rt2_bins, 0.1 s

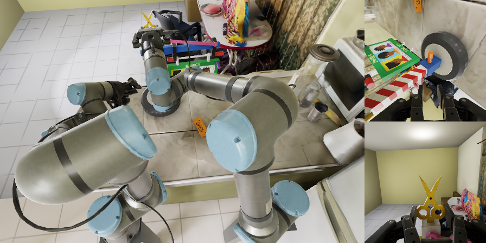R 622 123 462, 100 8 0, 8 -100 -1, 55. L 540 220 219, 57 -53 -63, -12 70 -70, 29. Camera -155 49 945, 56 -3 -83, -9 -100 -3

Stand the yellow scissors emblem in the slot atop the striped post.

0 128 128 127 128 128 128 210 128 128 128 128 128 128 170
